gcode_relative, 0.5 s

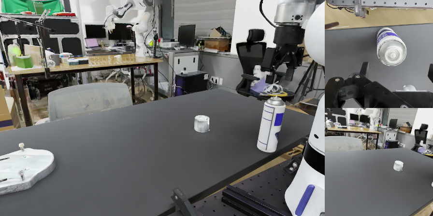R 256 -177 231, 1 0 -100, 0 100 0, 88. Camera -128 437 383, 82 -45 -35, -48 -88 0

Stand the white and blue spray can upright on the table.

G91 G1 X2.9 Y-2.0 Z-69.4 A0.0 B-0.1 C0.2 S88.2
